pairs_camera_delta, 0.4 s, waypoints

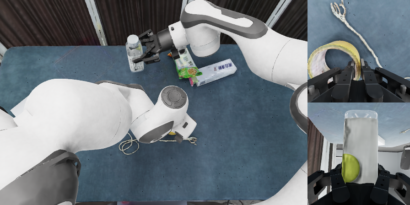R -74 -190 824, -92 31 24, 21 91 -37, 53. L 54 108 859, 0 37 93, -61 73 -30, 9. Camera 883, 0 -37 -93

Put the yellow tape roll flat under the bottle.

R: position x=+0 y=+0 z=+0 rotation rx=+0.1 ry=+0.0 rz=-0.1 grip=-40 | L: position x=-24 y=-23 z=-28 rotation rx=+0.0 ry=+0.2 rz=+0.0 grip=-9
